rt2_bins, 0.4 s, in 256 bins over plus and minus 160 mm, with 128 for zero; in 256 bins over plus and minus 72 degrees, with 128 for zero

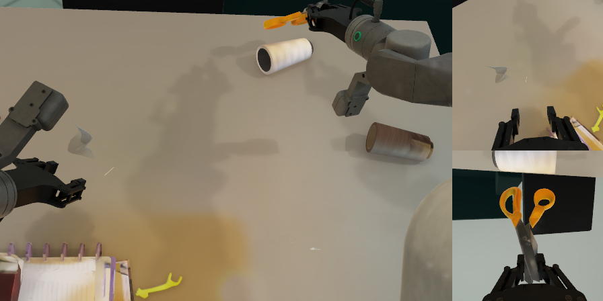R 754 -96 192, 88 22 -42, -24 97 0, 18. L 447 302 153, 59 -42 -69, -57 -82 0, 41. Camera -1 194 854, 57 -13 -81, -8 -99 11

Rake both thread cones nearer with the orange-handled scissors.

0 152 135 113 128 128 128 255 128 128 128 128 128 128 108
